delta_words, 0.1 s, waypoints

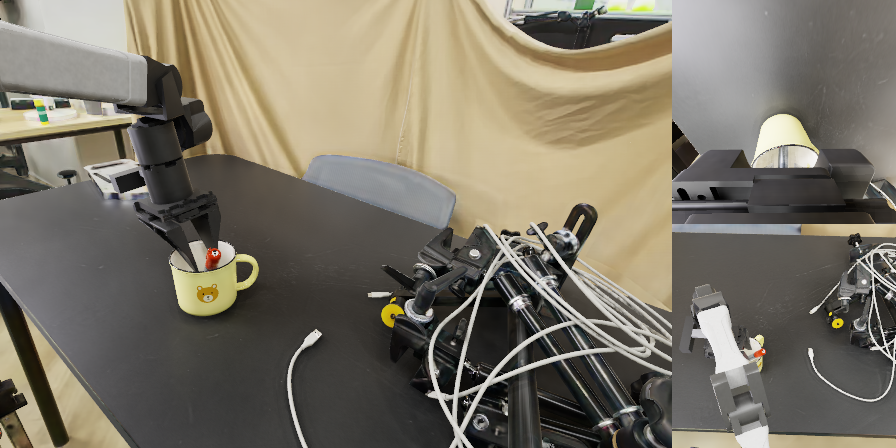R -174 316 495, 17 99 -2, 68 -10 72, 31. Camera 399, 2 45 89, 100 -5 0

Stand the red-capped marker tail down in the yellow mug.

R left 10 up 40 tipaway 5 cw 4 tipleft 1 close 1
